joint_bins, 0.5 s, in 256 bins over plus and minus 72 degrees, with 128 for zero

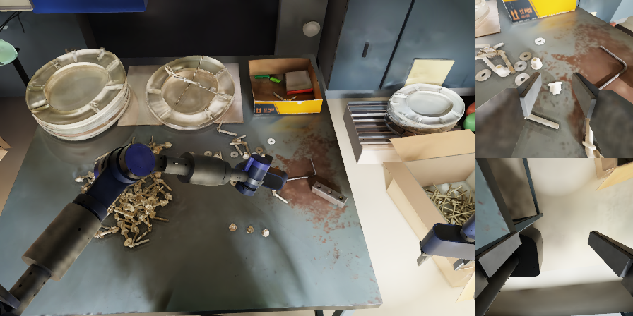R joints 119 -70 -68 -105 12 139 -4, 420 -464 117, 1 1 -100, 1 -100 -1, 90. L joints 2 89 46 -53 134 -33 78, 745 17 50, 76 -20 -62, -26 -96 -1, 40. Camera -71 23 1086, 63 9 -77, 13 -99 0

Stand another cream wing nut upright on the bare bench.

128 128 128 128 128 128 128 254 132 136 128 140 117 118 130 112
